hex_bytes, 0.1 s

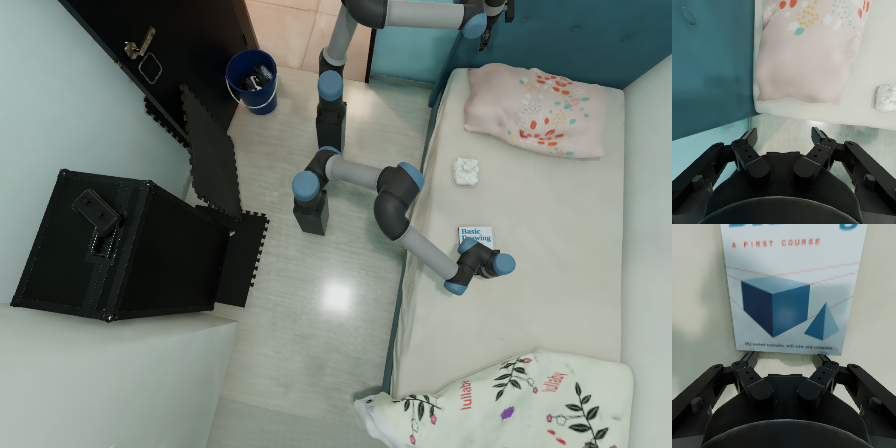R 639 1402 111, 10 99 -3, 100 -10 -1, 85. L 624 1099 1078, 18 98 1, -12 3 -99, 85. Camera 1881, 0 97 23, 100 0 0

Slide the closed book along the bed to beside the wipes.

84B7F97FD800800800000800800800800800800003
